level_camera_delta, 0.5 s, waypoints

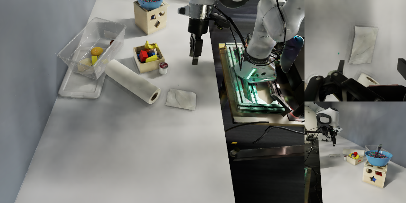R 171 596 610, -3 92 -39, -5 -39 -92, 87. Camera 771, 0 83 56, 100 0 0

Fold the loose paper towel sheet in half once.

R493500494500500499501
